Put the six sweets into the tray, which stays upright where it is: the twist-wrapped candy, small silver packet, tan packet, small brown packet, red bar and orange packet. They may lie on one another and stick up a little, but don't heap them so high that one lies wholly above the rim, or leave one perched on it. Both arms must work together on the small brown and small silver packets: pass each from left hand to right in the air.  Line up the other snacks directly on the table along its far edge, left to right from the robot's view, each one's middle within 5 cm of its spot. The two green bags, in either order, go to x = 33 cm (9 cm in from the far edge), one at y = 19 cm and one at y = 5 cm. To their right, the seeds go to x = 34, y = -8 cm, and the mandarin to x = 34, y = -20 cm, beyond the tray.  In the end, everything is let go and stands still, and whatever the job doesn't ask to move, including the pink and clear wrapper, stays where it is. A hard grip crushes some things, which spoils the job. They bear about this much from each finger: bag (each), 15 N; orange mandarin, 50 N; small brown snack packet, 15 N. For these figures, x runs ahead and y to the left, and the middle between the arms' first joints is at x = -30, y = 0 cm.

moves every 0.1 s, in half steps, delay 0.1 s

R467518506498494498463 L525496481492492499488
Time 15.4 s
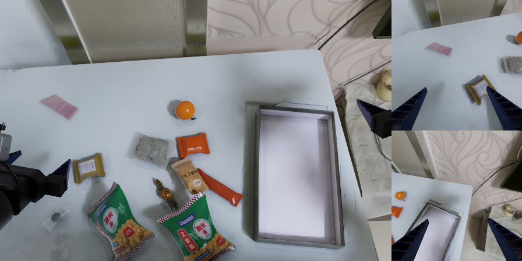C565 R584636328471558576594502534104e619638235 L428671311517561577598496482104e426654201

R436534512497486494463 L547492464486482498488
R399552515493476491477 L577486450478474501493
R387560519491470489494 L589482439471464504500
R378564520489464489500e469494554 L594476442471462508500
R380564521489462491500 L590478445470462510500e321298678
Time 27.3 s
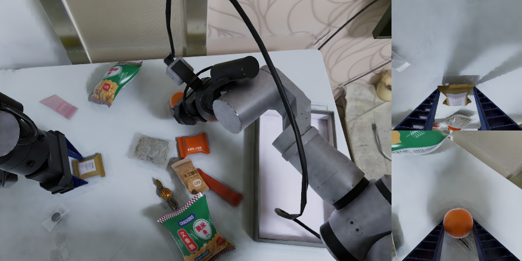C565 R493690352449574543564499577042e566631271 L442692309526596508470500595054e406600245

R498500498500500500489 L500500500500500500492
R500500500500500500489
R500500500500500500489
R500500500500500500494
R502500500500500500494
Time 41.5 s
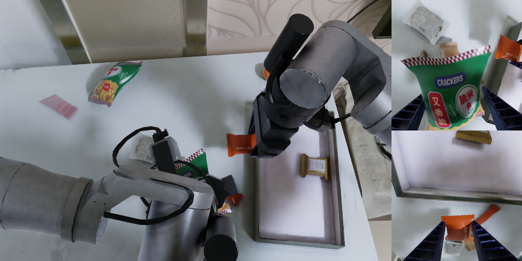C565 R535675318487599500501500400045e594615274 L503671296507589545592477532089e434594268

R603540467500516500500e598500442 L476496636514510502500
R564566476498510500500 L474498638516510502500
R522578489 L470500637516510502500e500526498
R501554494500500502515 L472500636516510504500e510532503
R503530494500502500515 L476500634516510502500
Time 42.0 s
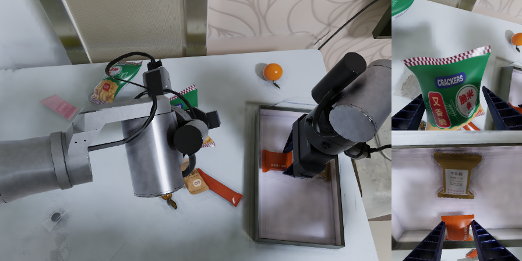C565 R552690312486599500492499400049e610619265 L496670335511582556596477516089e433598267

R500510500500500500509 L476500638514510502500
R498504498 L472504638514508504500
L475534618512504504500
L475564598510502503500e571558509
L481570550e550556503
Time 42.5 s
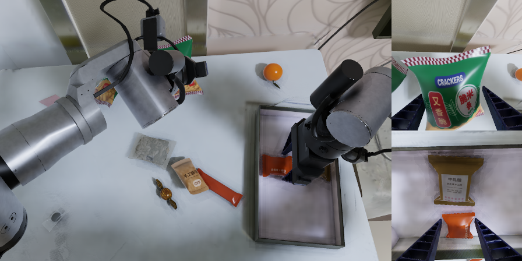C565 R552691312486599501492500400058e610620264 L492675364514576564598478504089e443604270

L488556515
L498528502500500500515
L502510498500500500515
L500500502500500500509
hold
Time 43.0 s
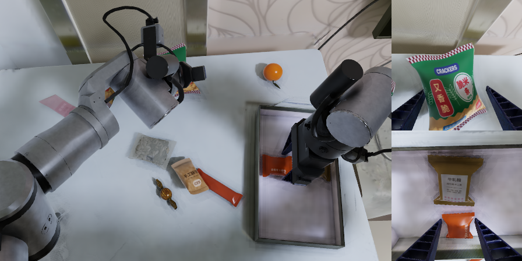C565 R552691312486599501492500400058e610620264 L490684368514575564598479504103e449612270

hold
hold
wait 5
R504464501502496500500 L496480483
R506428499502492502500 L492462467
R475418509515454508530 L490446452
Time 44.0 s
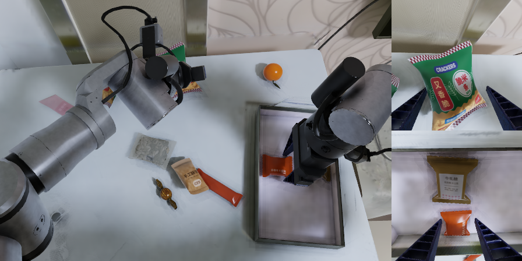C565 R553684312486599500495499400058e610618265 L489680365513575565597478505103e443609268

R442430511524416513530 L494438441
R424456508528408516517 L474442420492480481495
R422476512530410516500 L454452401483458461495
R426490509533412512500 L431482392473448456492
R428494509535416513500 L425502391472442454492e407514427
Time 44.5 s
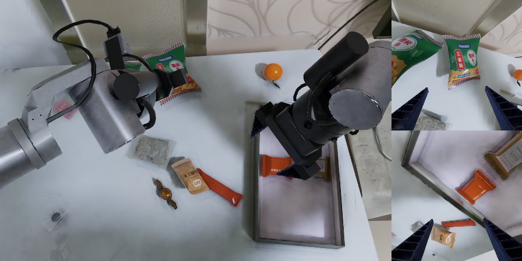C565 R537674313471596507563524427088e607615268 L481668347514578561588462529098e424603261

R432496507539420511500e475524505 L419512397469438456492e417518423
R432498507541424511500e477526503 L423514397467438457492
R431496505541428511500 L424512405469436462492
R433496505543430510500 L423512407468434464492
R433498503546432506500 L425512408468430466492
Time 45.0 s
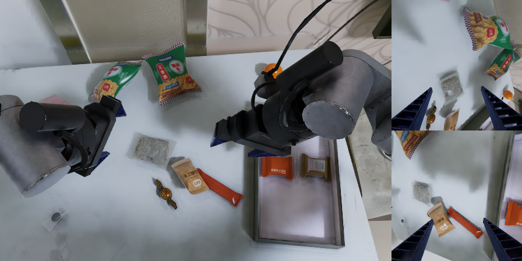C565 R517673316453587515588547509088e601620270 L459671318516589543527454584082e403601239

R431498503548434506500 L423512407468426468492
R425496504554430505500 L422514403466422469492
R423496504558428504500 L418514401465418471492e473450416
R419498502561428500500 L416514398467418476492e483434417
R421502504565428496500e463518505 L415514396469420478492
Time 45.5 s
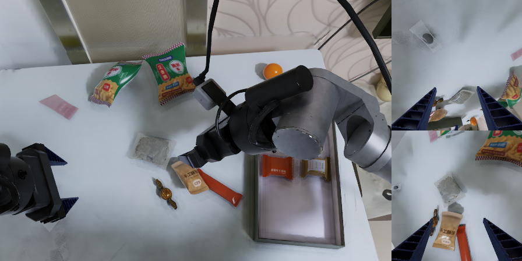C565 R498672317438576521555523580088e595623271 L438674293517595527449485585068e395588219

R441524502547450496500e470526498 L427512412476440485492
R466548502527472497500 L437514425481458491492
R490538501512488498500 L467510457490478497492
R498512498 L488504484496494501492
L503500496500500500492
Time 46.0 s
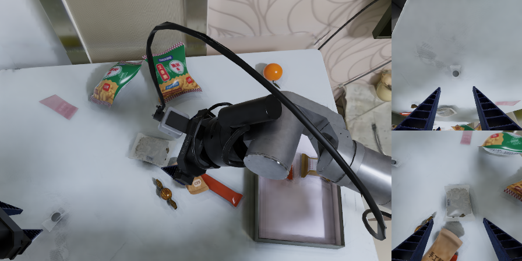C565 R489679318434572522532500595088e590627271 L426676279517596520423500563055e396573209

L500500498500500500492
L498502498500500500495
L499502496
hold
hold
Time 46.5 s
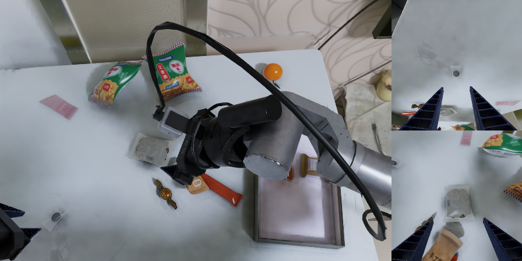C565 R489678318434572523532499595088e588628271 L426676278517596521423500564047e395575210

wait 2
R476526511 L505530507
R453552522 L511560511
R450558516 L515572512498498500500
R459550517 L512572514
R474534511498502500494 L509548511
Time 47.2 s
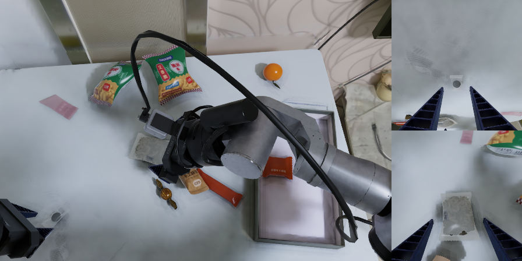C565 R481687321434571523532499595088e581630271 L429688281517596520422500563047e393584212

R487522506498502500494 L503526506
R496510503500500498489 L499510506500500502494
R496504499500500498489 L500506500500500500494
R498500500500500500489 L500502500500500500489
R498502498500500500489 L500502498500500500489
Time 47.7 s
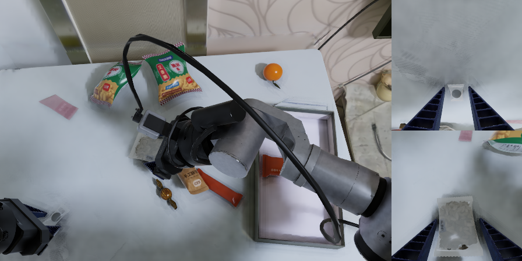C565 R478691323434571523533500594071e577631271 L430693282517596521422500563038e393591214

R500502498500500500489 L500502498500500500489
R500502498500498500489 L500502498498500500489
R498502498500498500493 L500502498498500500489
L500502498500500500489
L502502498500500500489
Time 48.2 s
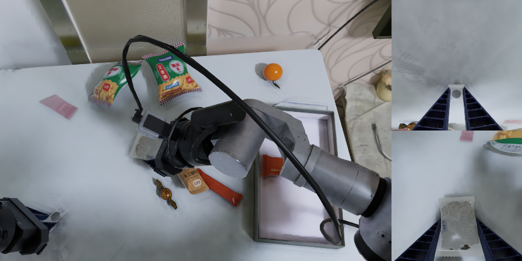C565 R478691322434571523532500595060e577631271 L429693282516596521422500563021e393591214

L503502496500500500490
L503502496500500500491
L501502496498500500494
L500502498498500500494
L500502498500500500504
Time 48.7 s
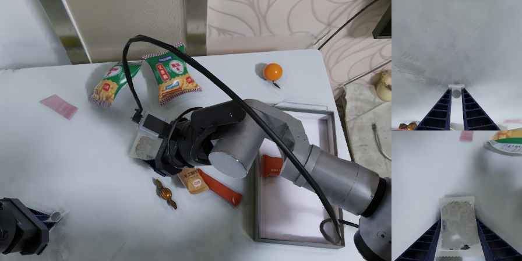C565 R478691322434571523533500595060e577631271 L430693282516597520422500563018e393591214

hold
R505468505498506498495 L506470501500502500506
R511436511496510497506 L514438504498506500500
R536424549498526498500 L551428529502520502500
R562436579495544495500 L589438542504530503500
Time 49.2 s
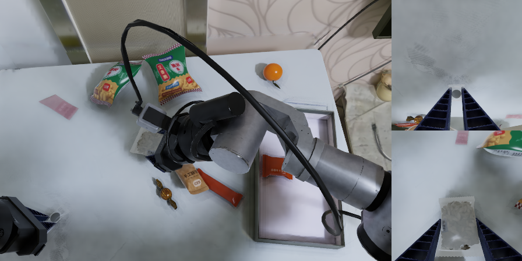C565 R482682326438574528543502590059e578628273 L434684282517597517426501568018e394591217

R575456588495552491500 L615452547504536501500
R571466588499556494500 L616462551504538503500
R572476584503556494500 L616468551502540500500
R570478582505556495500 L614470551502542500500e557564600
R568478581504556499500 L614472551504542499500e570554598
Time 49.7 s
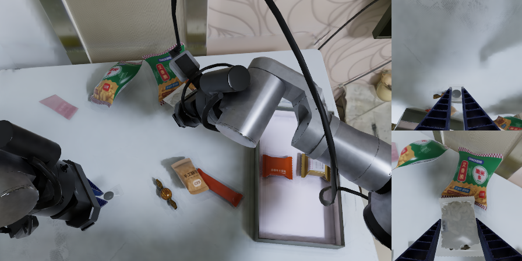C565 R502675349465577553582499557059e577622276 L465676292521597509456502590018e403604237

R566478579506554501500 L614470551504540497500
R575494586510554503500e472504500 L611472549502536498500
R577510589509552505500e466508498 L613472549502534498500
R555560558505538507500 L593476542502524498500
R530590532505524505500 L574480536502514498500
